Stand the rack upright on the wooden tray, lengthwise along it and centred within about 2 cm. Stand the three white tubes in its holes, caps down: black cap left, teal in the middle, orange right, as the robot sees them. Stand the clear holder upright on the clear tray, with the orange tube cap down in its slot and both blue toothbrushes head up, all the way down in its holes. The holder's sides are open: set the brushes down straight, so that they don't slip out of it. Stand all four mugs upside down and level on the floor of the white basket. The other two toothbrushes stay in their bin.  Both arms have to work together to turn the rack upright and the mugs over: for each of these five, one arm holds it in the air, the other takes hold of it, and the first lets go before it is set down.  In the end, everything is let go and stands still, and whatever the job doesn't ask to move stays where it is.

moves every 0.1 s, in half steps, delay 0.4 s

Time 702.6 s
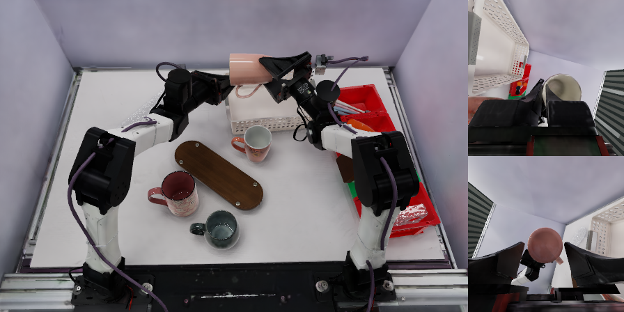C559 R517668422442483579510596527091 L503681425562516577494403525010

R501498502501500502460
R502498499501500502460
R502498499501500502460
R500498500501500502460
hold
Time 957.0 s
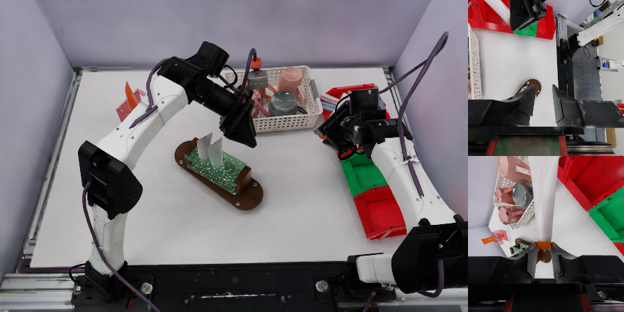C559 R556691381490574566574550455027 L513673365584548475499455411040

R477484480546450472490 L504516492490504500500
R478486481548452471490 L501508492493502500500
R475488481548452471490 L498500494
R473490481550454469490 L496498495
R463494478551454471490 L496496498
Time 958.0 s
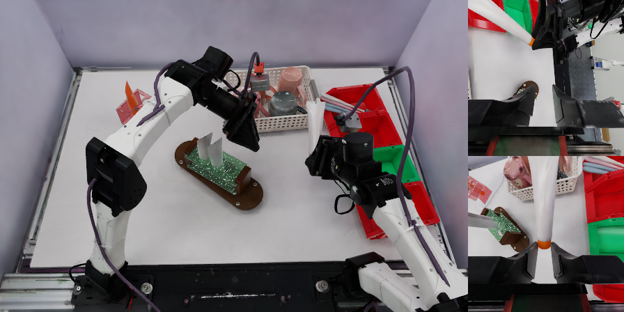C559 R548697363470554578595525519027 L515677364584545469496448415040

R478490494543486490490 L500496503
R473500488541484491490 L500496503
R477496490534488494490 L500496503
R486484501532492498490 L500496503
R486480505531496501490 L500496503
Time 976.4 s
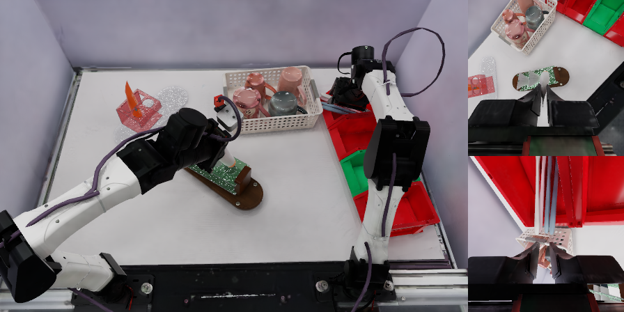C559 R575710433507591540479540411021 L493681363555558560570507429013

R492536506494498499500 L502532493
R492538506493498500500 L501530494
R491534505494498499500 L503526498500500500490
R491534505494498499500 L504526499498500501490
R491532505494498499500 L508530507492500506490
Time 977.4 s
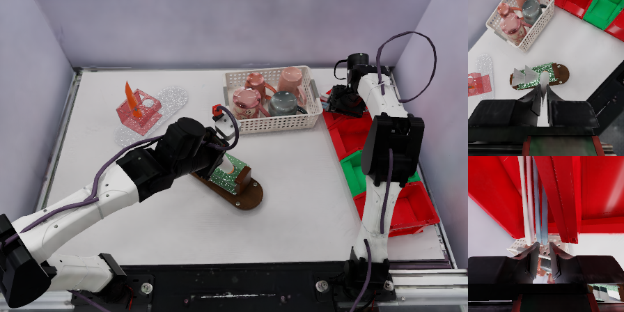C559 R575720432506594533478533408021 L492686360555559559569507428013

R487514500497498500500 L508548514469500519490
R487510503 L502542506475500514490
R487506503 L500540503479500511490
R487504503 L496538501480500510490
R487502503 L500542503480500510490
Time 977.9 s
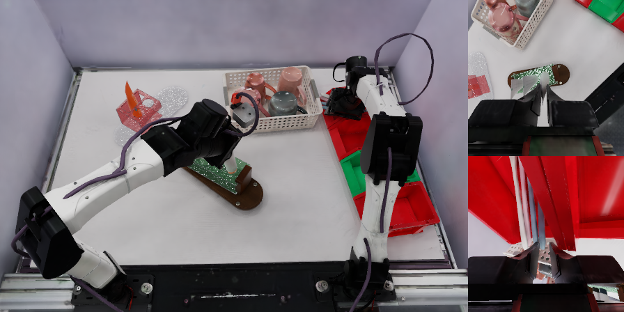C559 R575723431506595530478531408021 L498689366548573549568505427013

R488502504 L502544506481498512490
R490500503 L501542504483498511490
R495496504 L500538503485498509490
R498492504 L497534500486498508490
R498490504 L497528500489498506490
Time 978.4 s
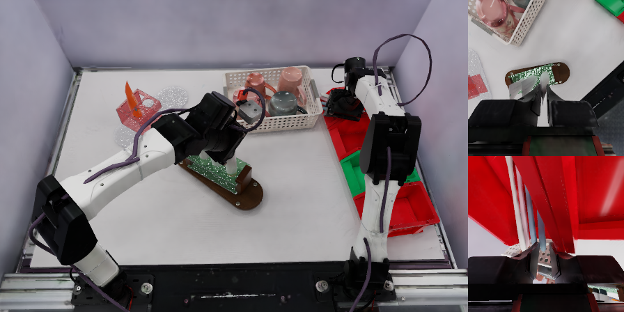C559 R574724431506595530479530407021 L499692367545578544568502426013

R497494502 L496526498489498506490
R497496502 L494526499490498503490
R496496501 L494526499490498503490
R496496501 L494526499491498505490
R497498500 L496524498491498505490
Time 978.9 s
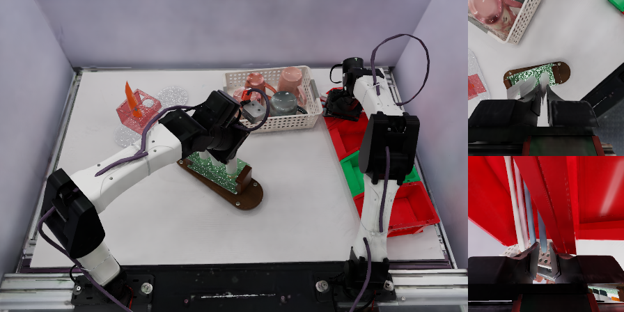C559 R574724431507595530479530407021 L499693368543580542568502426013

L498518497492498503490
L498508497
L496502495
L496500495
L498500497
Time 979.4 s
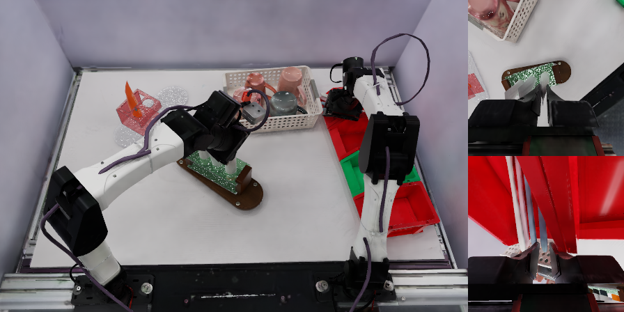C559 R574724431507595530479531407021 L499696368542582539568501427013

L498500497
L498500497
hold
hold
hold
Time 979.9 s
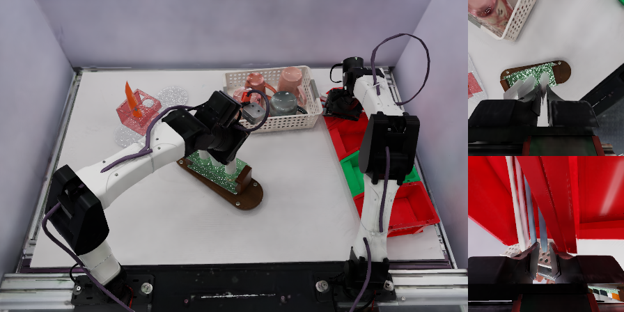C559 R574724431507595530479531407021 L499696368541582539569500427013

R500500500500498500479 L499500498500502500529
R500500500500498500479 L499500498500502500529
R500498500500500500487 L500500497500502500526
R501498502500500500489 L501496502
R500498500500500500489 L501496504
R500498500500500500489 L501496504
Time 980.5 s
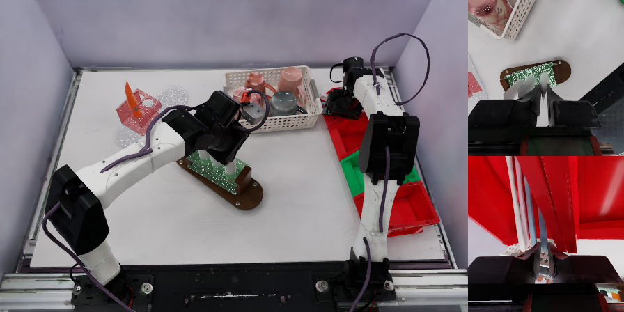C559 R574724431507595530479530407012 L498697367541583538568499427038

L501496504
L501496504
L501496504
L500494503
L498490501
R503492500501500502490 L493478498
R503486500 L490468493
R506474501503500508490 L485446487
R507464500504500515490 L477428480
R507452500505500519490 L476416478502498499500
R509442498504498525490 L475416477497496500500
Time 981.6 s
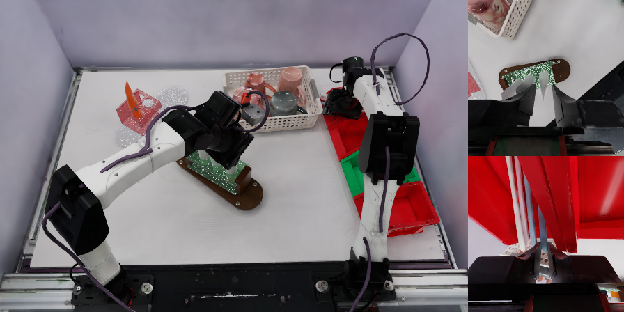C559 R574724431507595530479530407012 L498696367542583537568499427040

R500434497505496524490 L479428479492490496500
R492434496507494522490 L483442481484484492500
R480440490508490517490 L492464486475476487500
R471438489509488511490 L500476490468470482500
R465420487513488507490 L512490496462466476500
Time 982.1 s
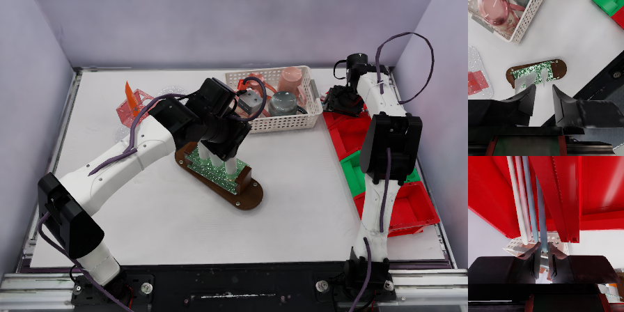C559 R572718432496595531477529407012 L497680366545580541568499427040

R455402484518486507490 L520504500458464475500
R455382477522486506490 L524508502456462473500
R458372472525486503490 L525502503457462470500
R479392466523488497490 L528494506457460467500
R494418462520490493490 L527488509457460467500
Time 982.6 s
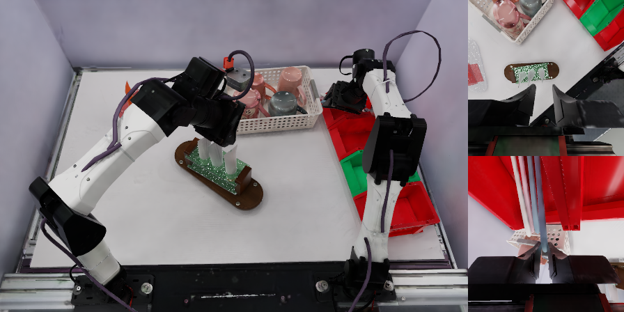C559 R570712431491594533477530407012 L497670367549577540578482440040

R489454466518484484490 L527488509457462467500
R479474473519478478490 L526490510456464469500
R469492483522470470490 L523494507458468472500
R470498493526466465490 L522496509460470475500
R472504499530464460490 L518500504465478481500
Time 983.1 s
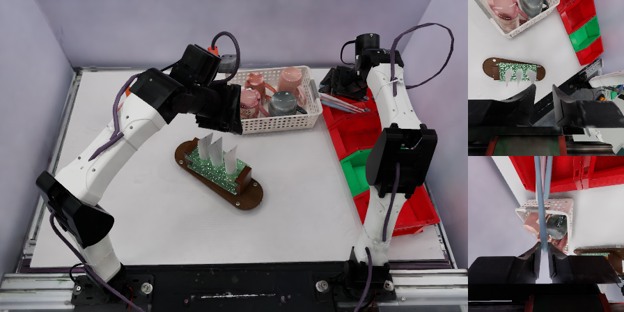C559 R563691426487588545484543411012 L502665370555575538583457464040

R474502502533462457490 L516504501471482485500
R475502504534462456490 L510510500478488491500
R477498503536462455490 L508516497482494496500
R478496504536464455490 L506516498486496498500
R480494503536466455490 L506518498487498500500
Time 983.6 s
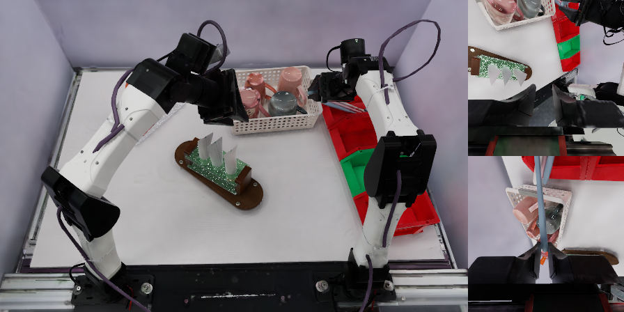C559 R552693421489586549511550414012 L505661372560572535579441486040

R481494502537466454490 L504518499490498500500
R482494499537466454490 L504516499491500502500
R483492498537468454490 L503512500
R482490499539468452490 L500506500
R484488499540470454490
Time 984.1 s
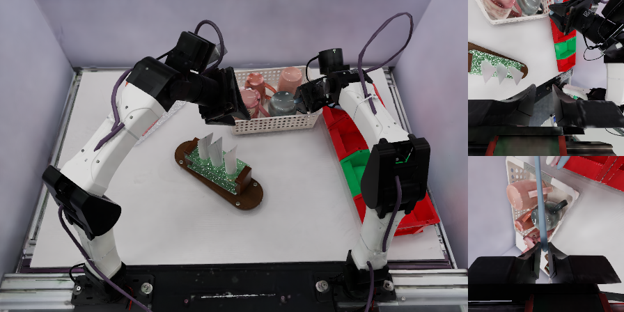C559 R543696417493581558542555428012 L506661372561572533578438491040

R486488495540470454490
R488486494540472454490 L500496500
R490484493542472453490 L500496500
R490480493542474453490
R490480490542474453490
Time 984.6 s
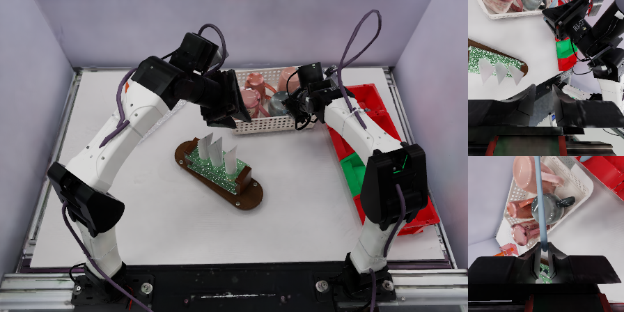C559 R534699411495573568570551450012 L506663372560574531579439493040

R493478488542476453490
R496478485543478454490
R498478481545478453490
R500476480545480453490
R503472478545482453490
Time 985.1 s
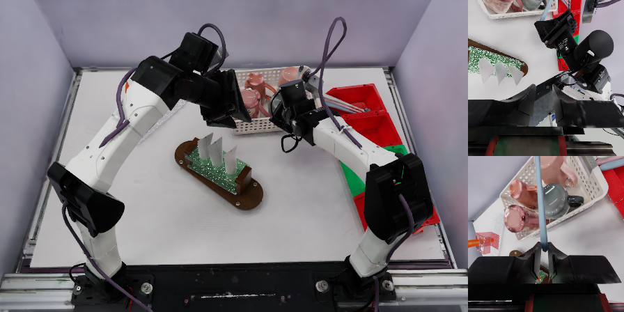C559 R528702404496563577590537475012 L506663372560574531579439493040

R505470476546484455490
R510468470546486455490
R512468466546486455490
R516468462546488455490
R521468459546490455490
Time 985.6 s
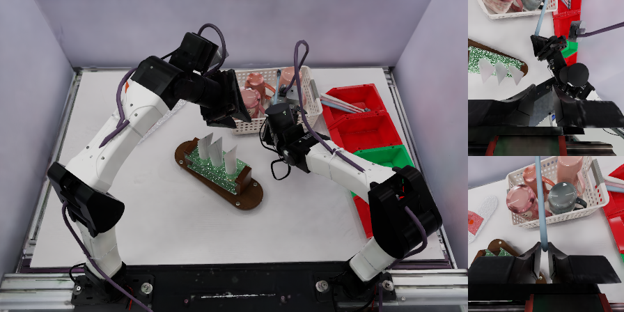C559 R524704395494550586599514499012 L506663372560574531579439493040

R527468454546492455490
R532468450546494455490
R531466471537502469490
R533466474533504474490
R536468478531506478490
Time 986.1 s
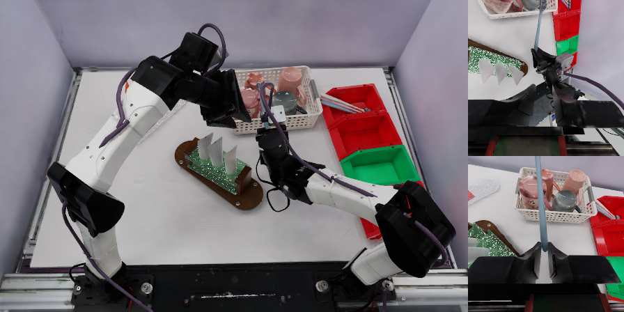C559 R523704383490535593597484516012 L506663372560574531579439493040

R538478468529506478490
R535480476524506482490
R533480484520508487490
R533480487520508490490
R532486486517508489490
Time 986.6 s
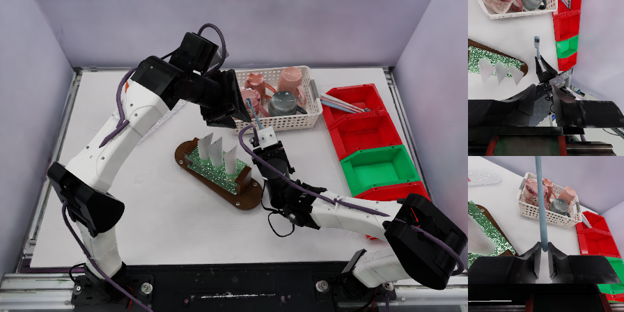C559 R525703375489523597591463519012 L506663372560574531579439493040

R531488484515508491490
R527488486515508493490
R529490485514508495490
R531492484514508495490
R528492491510510497490
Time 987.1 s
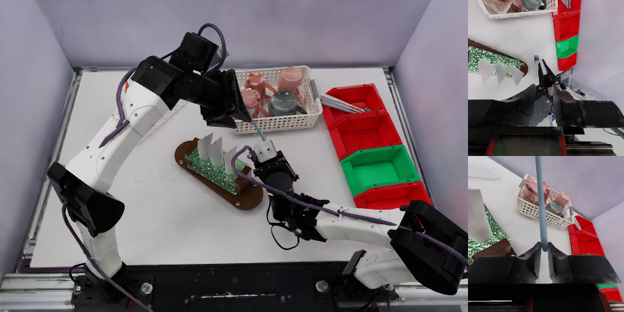C559 R527702372489517598586453518012 L506663372560574531579439493040

R526490495510510500490
R523492500508510501490
R522492499507510502490
R522494499507508502490
R522496499505508504490
